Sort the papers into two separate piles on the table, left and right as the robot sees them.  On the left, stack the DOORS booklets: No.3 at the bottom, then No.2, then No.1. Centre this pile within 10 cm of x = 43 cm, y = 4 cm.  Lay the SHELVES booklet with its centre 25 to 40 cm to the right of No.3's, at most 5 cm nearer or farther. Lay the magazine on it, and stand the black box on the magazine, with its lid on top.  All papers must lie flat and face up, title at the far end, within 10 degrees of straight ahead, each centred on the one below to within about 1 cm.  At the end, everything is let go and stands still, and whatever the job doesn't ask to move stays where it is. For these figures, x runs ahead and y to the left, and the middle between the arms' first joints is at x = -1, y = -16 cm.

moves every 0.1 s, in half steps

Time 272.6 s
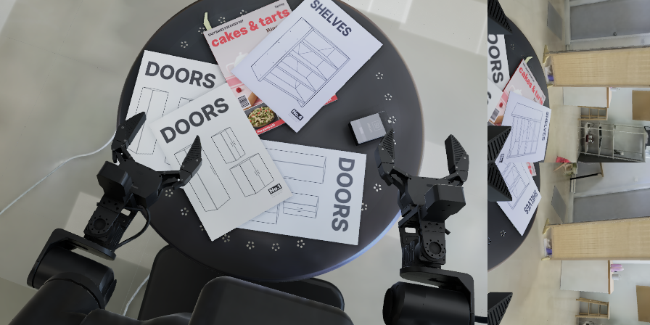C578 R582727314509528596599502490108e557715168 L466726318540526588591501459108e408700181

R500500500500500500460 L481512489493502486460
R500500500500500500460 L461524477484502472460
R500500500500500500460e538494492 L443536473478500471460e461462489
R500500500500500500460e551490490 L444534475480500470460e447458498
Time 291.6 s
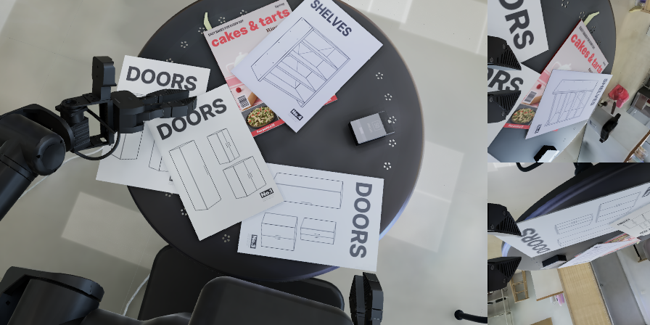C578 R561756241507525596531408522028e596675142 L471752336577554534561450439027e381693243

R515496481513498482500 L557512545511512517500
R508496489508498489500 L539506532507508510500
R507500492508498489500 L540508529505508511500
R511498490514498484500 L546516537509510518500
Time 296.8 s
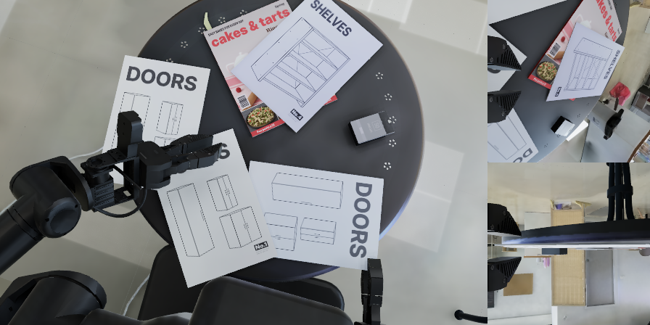C578 R567765250507504600501400504028e587692147 L483746307576552539564452439027e377690222

L486498442495482478500
L489502447495484482500e516498409
L489502447495484482500e522494410
L487496444495480478500
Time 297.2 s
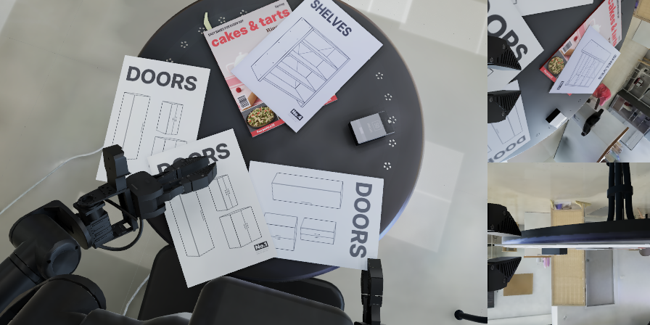C578 R567765250507504600501400504028e587692147 L481747296578543546563441449027e380689204

L487502448493484481500
L489502447494484480500
L486502442495480478500
L488510446493484481500
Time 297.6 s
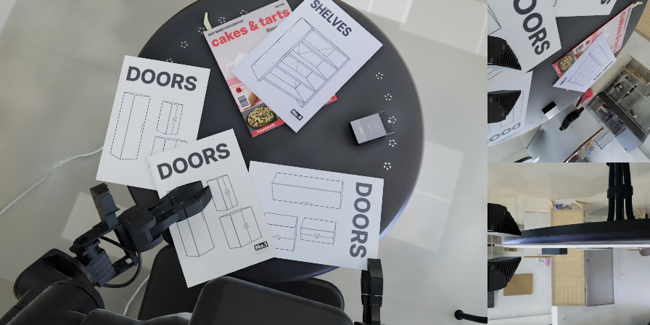C578 R567765250507504600501400504028e587692147 L478748284577534554559430459027e386685187

L487506448493484481500
L484502443494480479500
L486508446494484483500
L484508447495484482500
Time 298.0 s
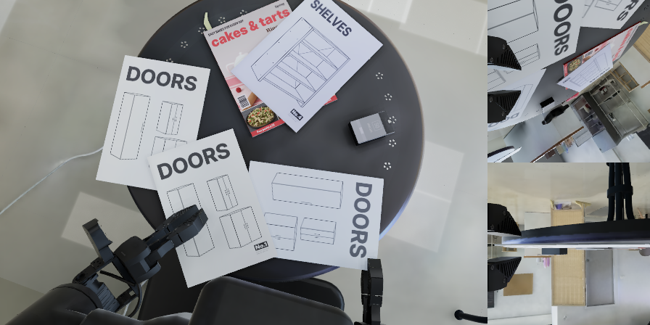C578 R567765250507504600501400504028e587692147 L476749273575526561553421469027e392681176

L484504443495480478500
L487510448494484483500
L485508449494484483500
L482506442494480479500
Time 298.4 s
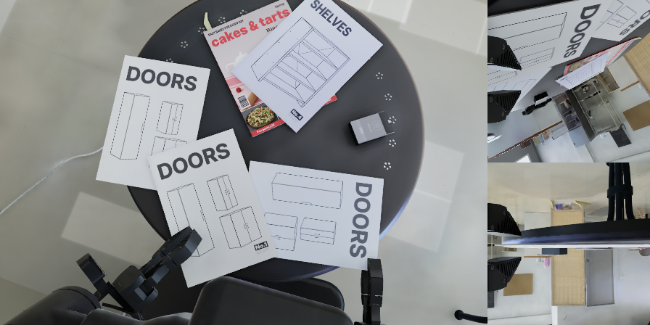C578 R567765250507504600501400504028e587692147 L473750261570518569544413479027e400678169

L487510448494484483500
L486508451495484485500e507492492
L483504444496480479500e504494495
L491508444494486483500
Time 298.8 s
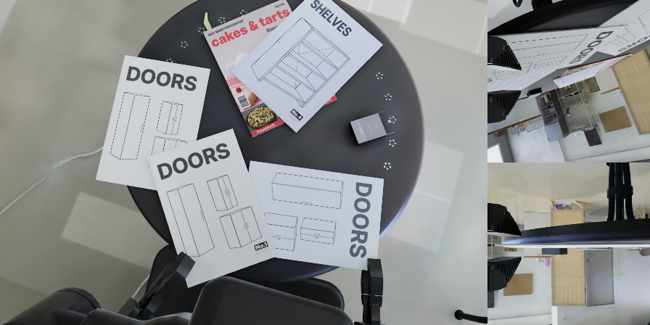C578 R567765250507504600501400504028e587692147 L470752249563512577533407488027e403676165

L491510446494484483500
L483504441495480478500
L487508448494484483500e503504501
L486512451495484485500e496512506
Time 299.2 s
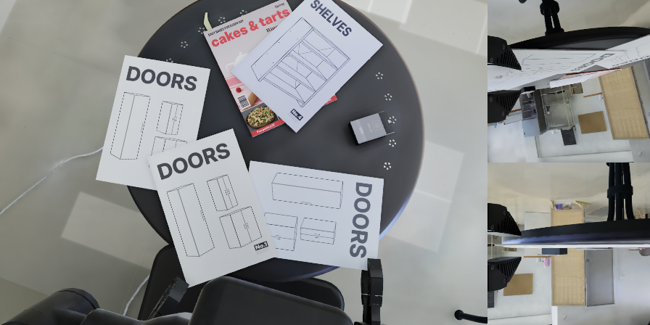C578 R567765250507504600501400504028e587692147 L466753238554508584521402496027e408675163

L491510442495482478500
L495512455496486484500
L497536481496486484500
L495558496496480479500e521566523
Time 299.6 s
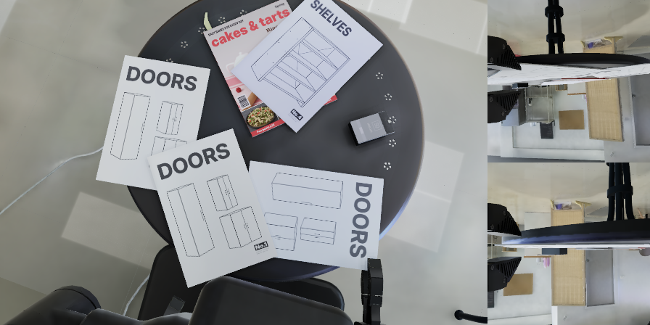C578 R567765250507504600501400504028e587692147 L464759230544505590507400502027e412679162

L501540502498488487500e505554527
L519516524502498495500
L516510541
L516508545501496497500e494530523
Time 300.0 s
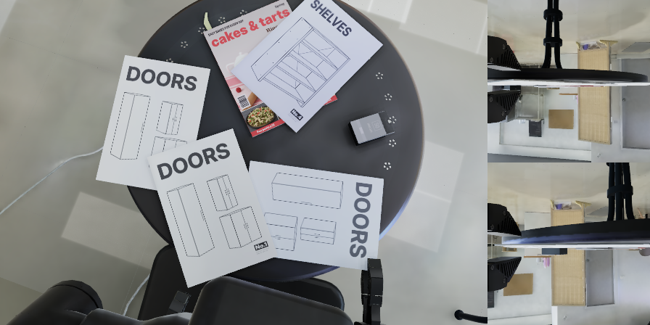C578 R567765250507504600501400504028e587692147 L466765233541505591502400504027e413687166

L513502538e485526523
L516494532
L512494528
L506494524
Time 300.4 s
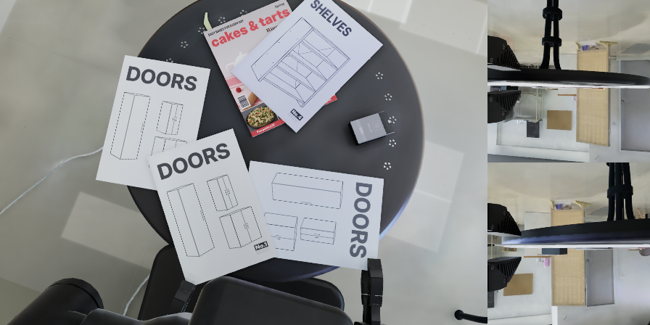C578 R567765250507504600501400504028e587692147 L469765238541505591502400505027e411690169

L505494522e489516517
L505496522e486518521
L509494522
L509494522
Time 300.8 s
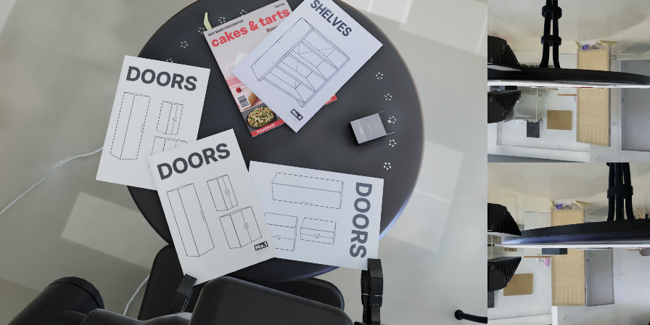C578 R567765250507504600501400504028e587692147 L470765241541505591502400505027e409692172

L504496516
L501494511
L499496507
L499496507
L499496507
L499496507
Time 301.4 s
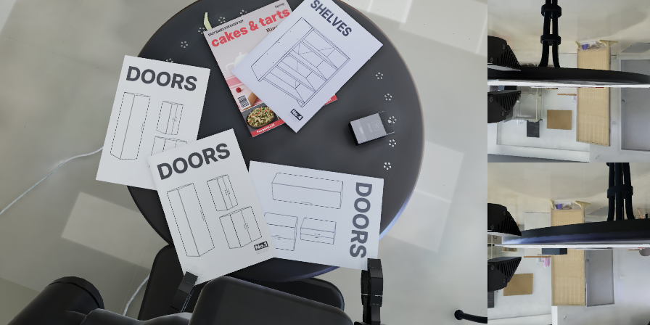C578 R567765250507504600501400504028e587692147 L471765242541504591502400504027e409692172

L499496507
L498496505
hold
hold
hold
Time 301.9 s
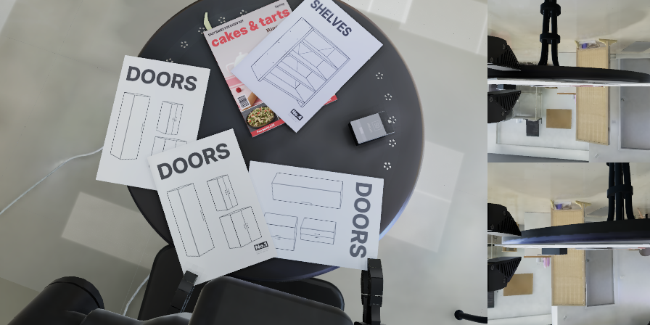C578 R567765250507504600501400504028e587692147 L471764242540504591502400504027e409692172

R500500500500500500472 L498500501502500499472
R500500500500500500472 L500500500500500500472
R500500500500500500481 L500504500498500501482
hold
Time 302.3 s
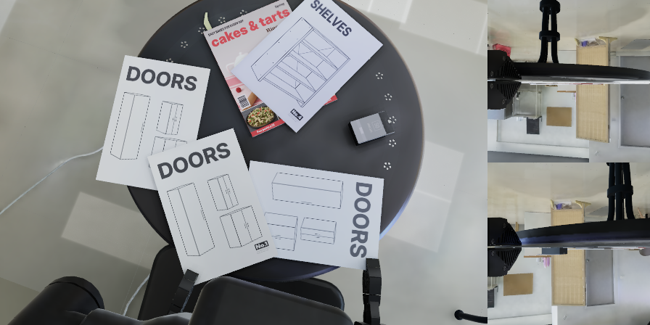C578 R567765250507504600501400504002e587692147 L471764243541503591501400502002e409692172

L498504496
L498504496
L499504498
L497476499
L494448501
L474454520502508499498
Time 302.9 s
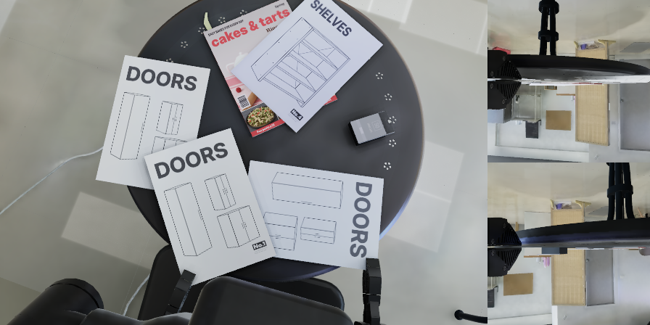C578 R567764250507504600501400504002e587692147 L469759243541505591502400505002e405689172

L460470541505514497498
L454480546506512499498
L457484544504512498498
L454492546504514498498
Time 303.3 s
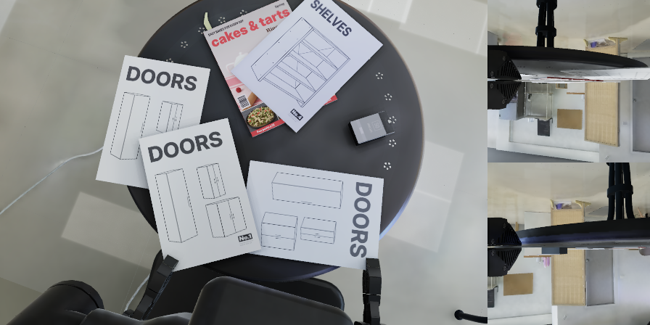C578 R567764250507504600501400504002e587691147 L459758251549505587502400504002e392685179

L449492551506514499498
R500482500 L452490551506514499498
R500462500 L452492551505514497498
R501452497 L453492549505514497498
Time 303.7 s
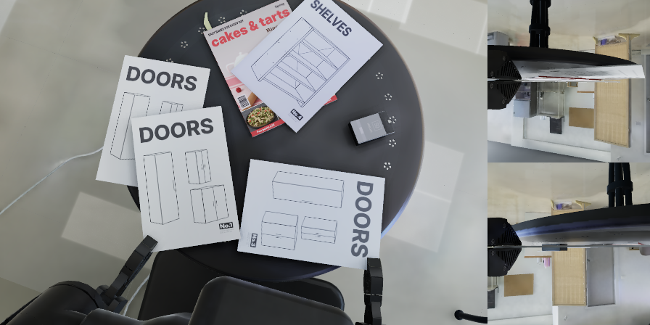C578 R567760250508504600501400504002e589689146 L449758261558503582501400503002e382682191

R495458507503488496499 L450494548504514500498
R489464517503478496499 L449494551504514500498
R489466522503476496499 L450494548504514500498
R484476522505476497499 L452496547504514500498e478490545
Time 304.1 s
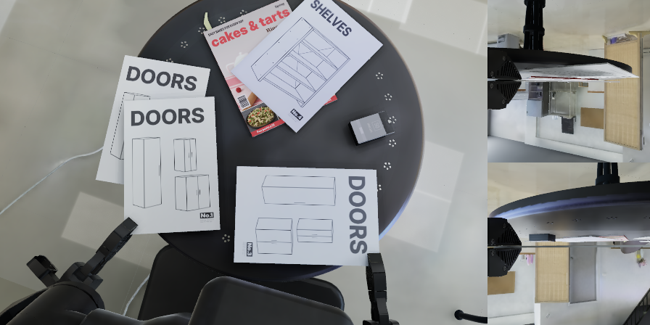C578 R565754253494503600499400503002e597684149 L438759270565503576501400503002e375679202

R484486522505474497499 L451496550505514497498e481494546
R488490524504474495499 L448494551505514497498
R488492524503474496499 L450496552504516500498
R485492523503474496499 L449496551504514500498
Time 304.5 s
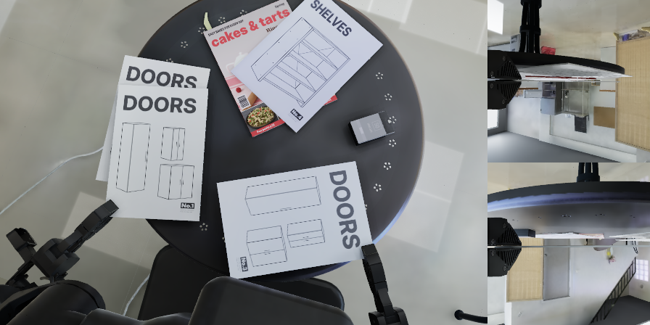C578 R561753257476502597497400501002e604682155 L427759280572502569501400502002e371678212

R485492523504476495499 L449496551504514500498
R486494525504474495499 L449500551504514500498
R484494526504470495499 L448504551504514500498
R489492523504476495499 L460506541504512498498
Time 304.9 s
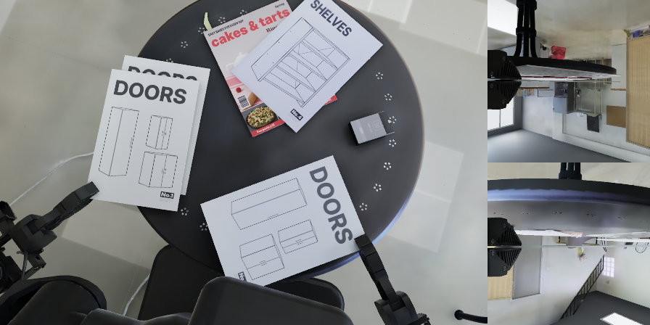C578 R558752262458500591495400498002e610682163 L417760289579501562500400501002e371681222

R487492527505474497499 L479516524502506499498
R479492529505466497499 L494528510
R483490538506462495499 L503518501e517530494
R484490539506462495499 L504502503
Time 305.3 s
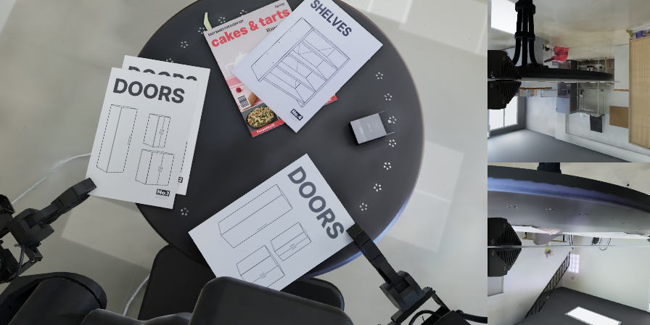C578 R553751267437500578494400495002e613683171 L415764291580501561500400501002e373686223

R486488539506464495499 L502496504
R484488539506464495499
R482488540507464496499
R483486542507466496499
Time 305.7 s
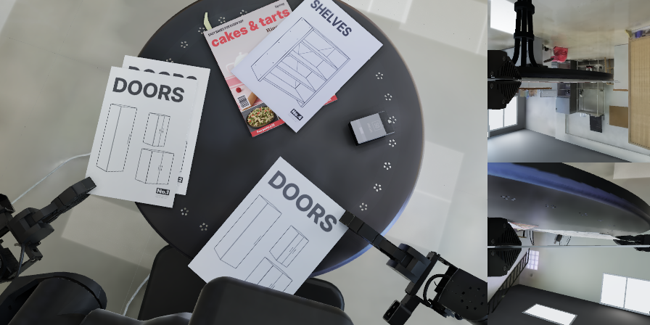C578 R549750273418500558493401491002e613688184 L415764291579501561500400500002e374686223

R483486542507466496499
R483486542507464496499
R483490542507466496499
R486492539505472497499
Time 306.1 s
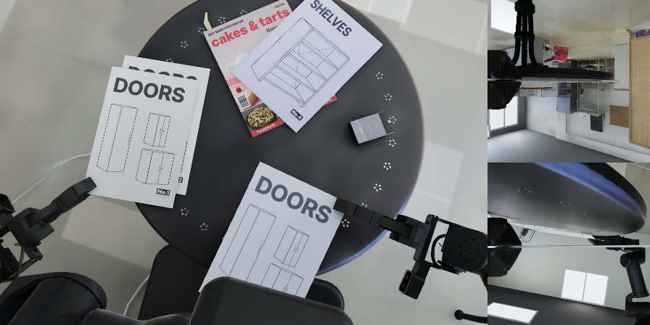C578 R545749279406501535494401486002e611693200 L415764291580500560500400500002e374686223

R488496529504478498499
R493496517502488499499
R497504508
R501512502
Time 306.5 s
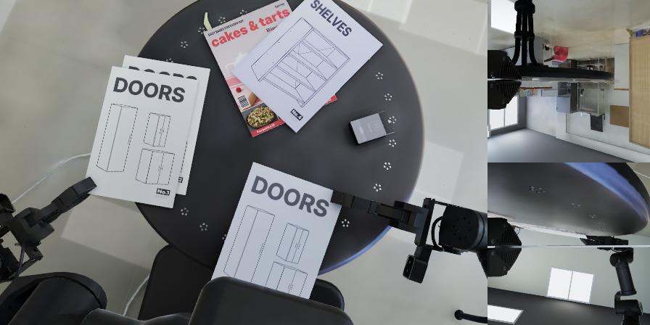C578 R544750282404501528494401485002e608694208 L415764291580500560500400500002e374686223

R498514501502498499499
R497512504
R497512504500496500499
R499510503
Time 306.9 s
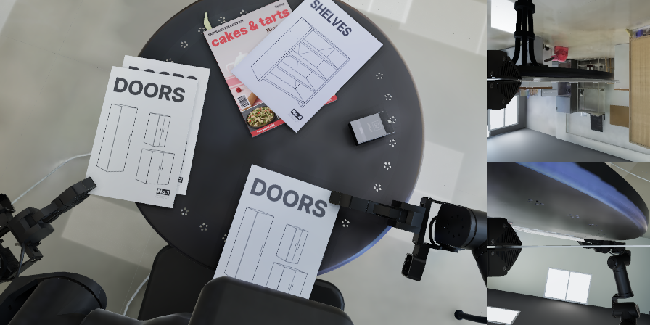C578 R543753282404502527494401484002e607696210 L415764291580500560500400500002e374686223

hold
hold
hold
hold
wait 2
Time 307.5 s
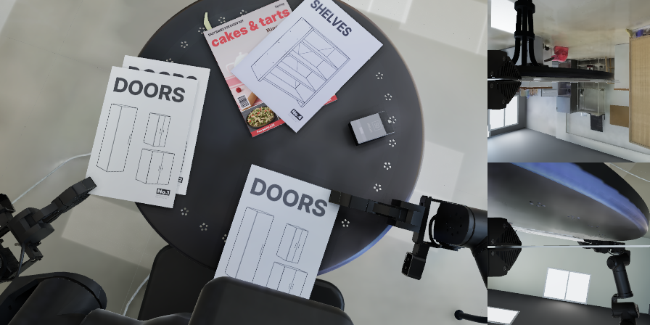C578 R543753282404502526494401484002e607696210 L415764291580500560500400500002e374686223

R499504498507500487527 L500500500500500500526
R496508497512502476527 L500500500500500500526
R501504497512502476521 L475500481500488500521
R500502496511502478508 L451500465500476500508
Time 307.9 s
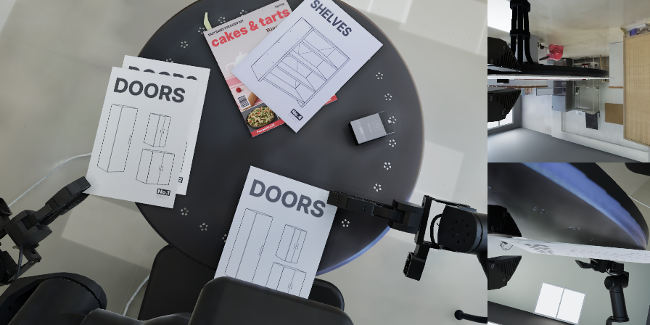C578 R543755282405515528478405477026e610693206 L412763290576499565500400499026e373685221

R499502498511502481500 L448506455498476501500
R501504497510500479500 L474486471500486500500
R500508500512502476500 L497464486
R500506500515502472500 L518474509
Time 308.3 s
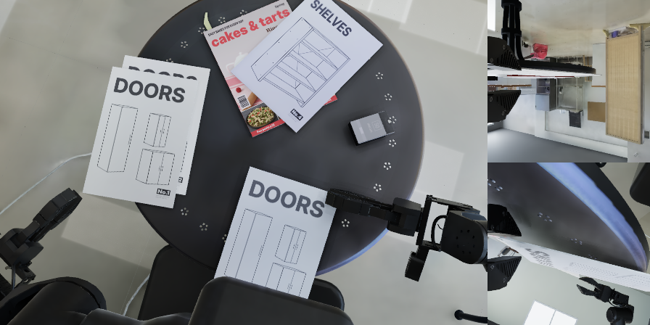C578 R542757283409529531462413470027e613689201 L408760285570499571500400499026e372681216

R500506496515502472500 L531494525
R522500513508500485500 L534498536
R542498526 L534496541
R553500542 L532496536
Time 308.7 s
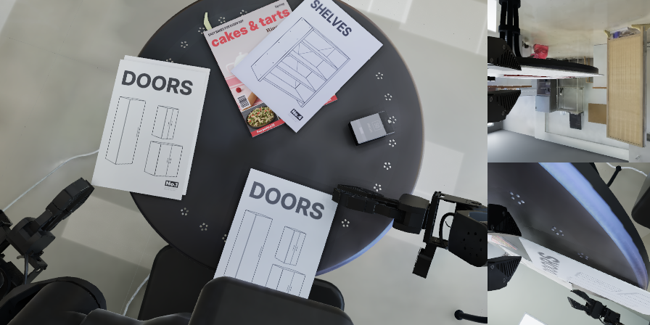C578 R548757286412535532454418466027e615686200 L414759291570500571500400500026e371681217

R553500542 L528496533
R532474527 L501502506
R511448512 L477506482
R497458520489510505500 L486526485
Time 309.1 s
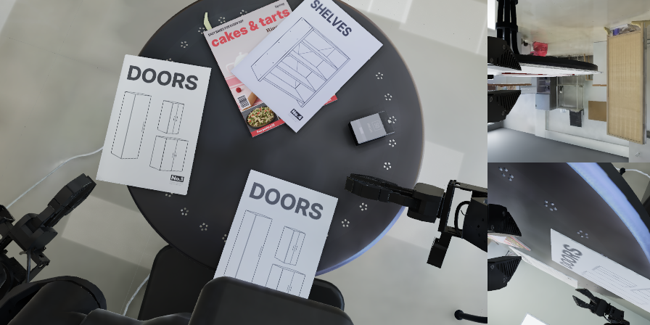C578 R553752291413535533454417468027e616685204 L414760292570499571500400499026e372682217

R491484536479520511500 L503540501e522540491
R488496538477520512500 L517526520498502501500
R490496532480516510500 L518510527497502504500
R492494529485514510500 L519500524
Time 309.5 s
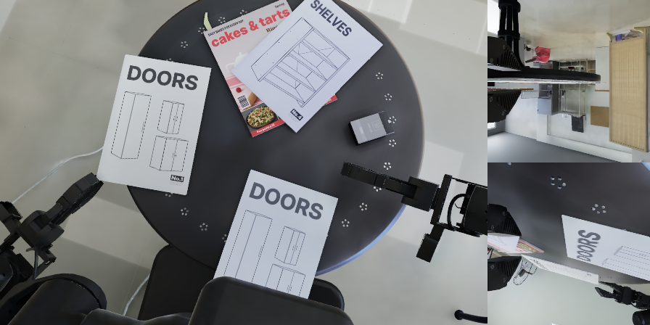C578 R550750297415534539458410488027e614687207 L418765294571501570501400501026e374686217

R495496516492508506500 L512498514
R497498513495506503500 L509500513
R498498514493508504500 L510502515499502503500
R497496515491508505500 L512500514
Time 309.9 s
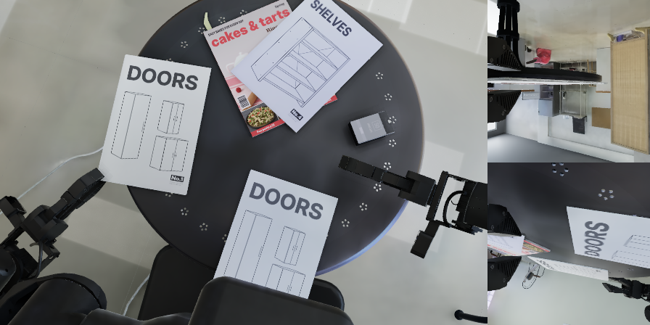C578 R549750300416534542461408495027e613689208 L420765296572502570502400501026e374686218

R496498513491508505500 L511498512
R496496513491508505500 L511500512
R497498513491506505500 L512500514498500501500
R499500507495504503500 L507500510
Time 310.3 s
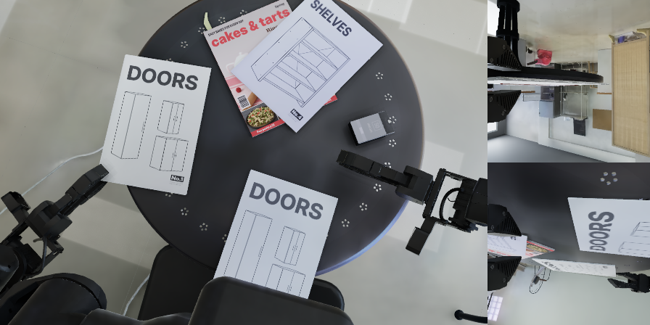C578 R549750303417534544463407502027e612690209 L422764298572503569502400502026e374686218

R500498504 L502498504
hold
hold
hold
hold
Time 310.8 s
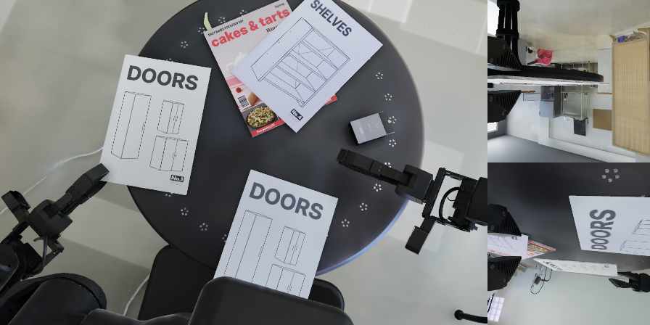C578 R549750303417534544463407503027e612690209 L422764299572503569502400502026e374686218

R500492504489510505540 L499502503501500502473
R498484510479520511540 L501502502500500500473
R500482509475522513540 L503472496500502500482
R502482508475520513530 L504446494
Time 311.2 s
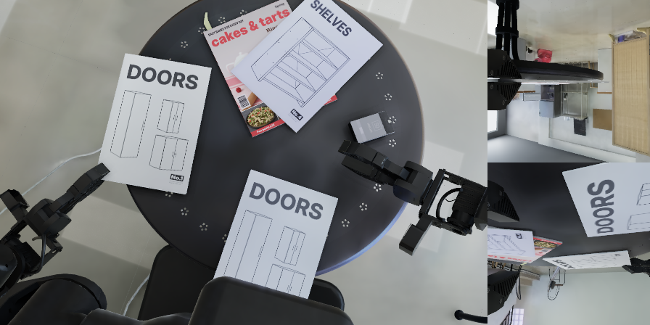C578 R548746305420535550472406521070e612690206 L422761299572503569503400502004e373684218

R504488512479518511519 L522458469
R502492513481518507510 L540480446501504497500
R501494511483514506500 L542492441
R500500513484512508500 L542496445499502498497
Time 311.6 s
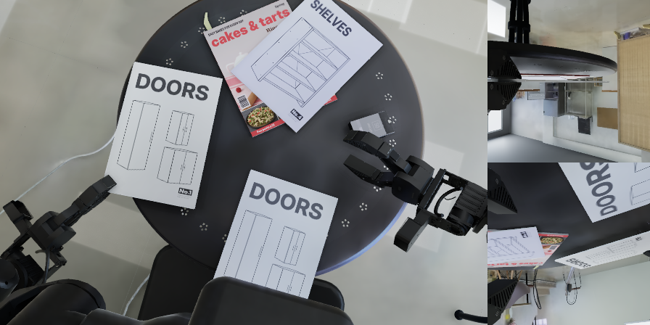C578 R549744308424537554482409537084e612691203 L429756290574503568503400501004e371678214

R503504523484514508500 L543500440499504498497
R499508525484516508500 L544502437
R498506514491510505500 L526500462e510506470
R497506511489508505500 L528500463501502497497e511506469
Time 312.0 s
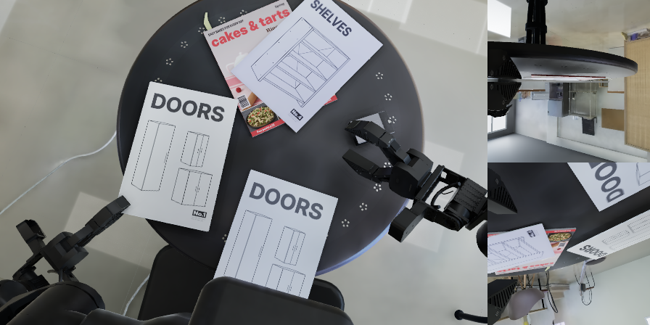C578 R549745313428539557490412547084e611692203 L436757280575503566502400502004e372678208

R499508521484512508500 L535498455
R498506526484514508500 L544500441501504497497
R497504515491508505500 L527502461
R497504515491508505500 L527500464
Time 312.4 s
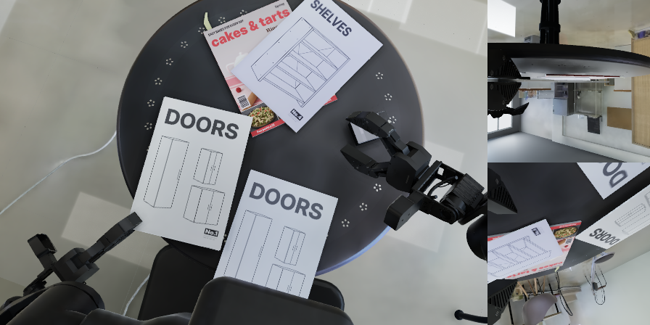C578 R549746317431541559498417555084e610693203 L443757271577502564502400501004e374679203

R500508522486512507500 L538500451500502500497
R498506526482514509500 L546502436499504498497
R497504515489508505500 L526500462
R497502515491508505500 L527500464
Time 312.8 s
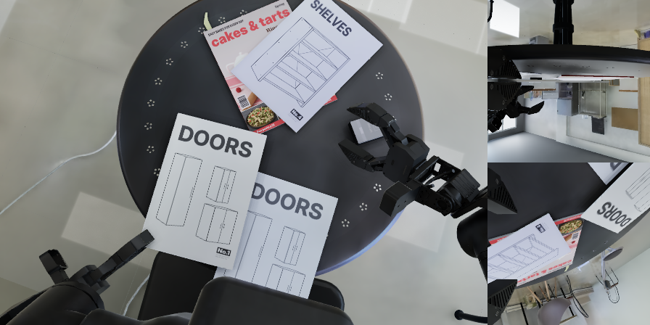C578 R550747321434544561507423563084e609695204 L449758262578502563502400501004e376680198

R500506522486512507500 L538498451501502497497
R498504526484514508500 L547500438
R497502517491508505500 L527500464
R496498518491508505500 L528500463499502498497
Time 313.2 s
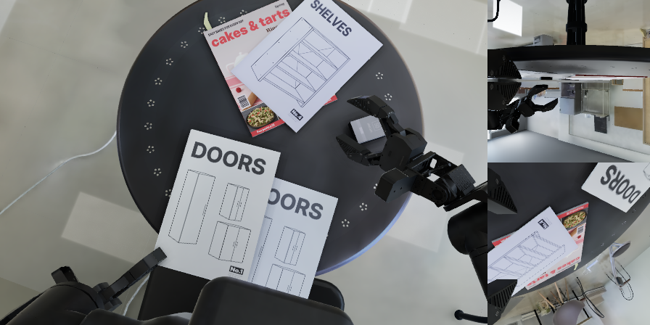C578 R550749325437547561515430570084e607696205 L456758253579501562501400501004e380681193

R499502525486514507500 L538500451502504499497
R499500530485514510500 L545502439499504498497e529508460
R498500519492508506500 L527502464e519504472
R501500520491508505500 L525502465500502500497
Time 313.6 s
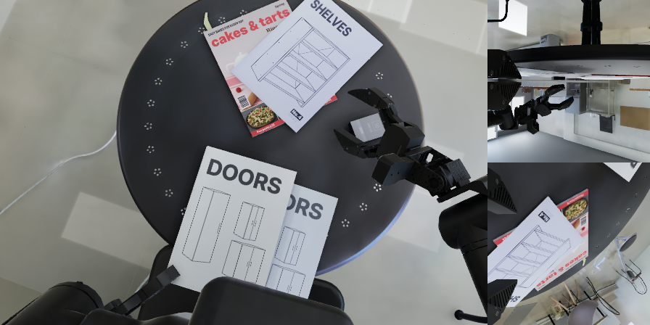C578 R550750329439550562525438574084e605698206 L463758243580501560501400500004e383682187

R503506523485514505500 L535502451
R500504527486516507500 L545504439499502498497
R497500515492508506500 L527502464
R502508513490508507500 L526502467501502497497
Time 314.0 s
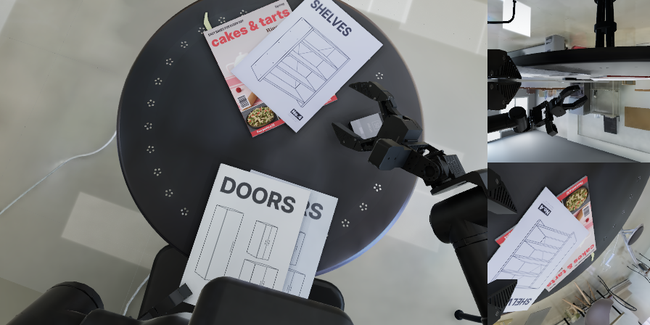C578 R550751333442553562534446577084e603699208 L470759234581501559501400500004e388683183

R508520516484514508500 L536506452
R507522514484514508500 L542508447499504498497
R509534509482516509500 L525520469
R516550505476522510500 L509532491
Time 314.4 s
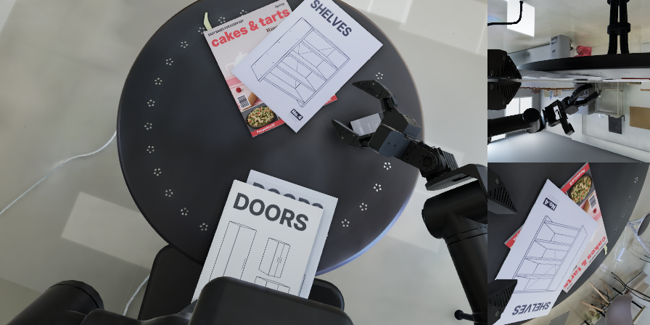C578 R552757335446557562546459579084e601701209 L475762227582501557501400500004e392686180

R530534502486514507500 L504522498
R541510501 L504506498
R560502503
R565500505
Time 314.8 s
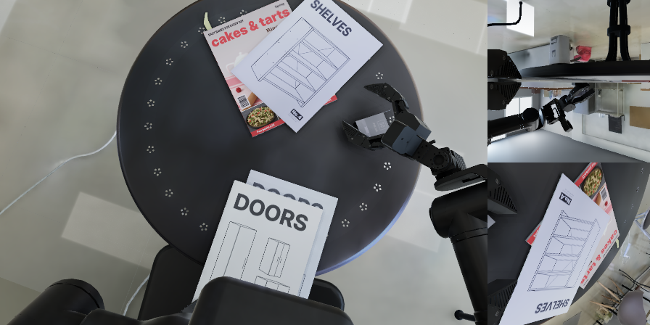C578 R561761335446558561550464579084e601701210 L475764227582500557501400500004e393688180

R566498507
R564498508
R555498506
R547498505
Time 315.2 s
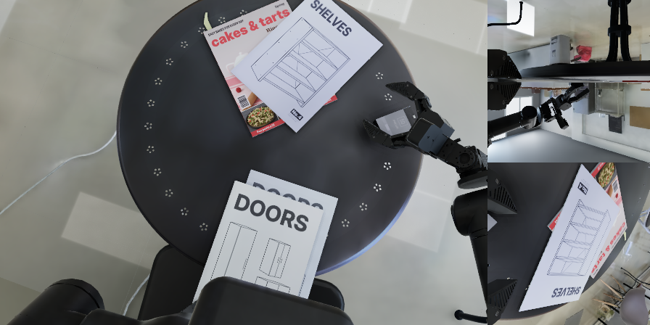C578 R572761336447558561550464579084e603699211 L476764226582500557501400500004e394688180

R508476503491508505500
R473454500484516508500
R462454499490510507500
R457482513492506506500
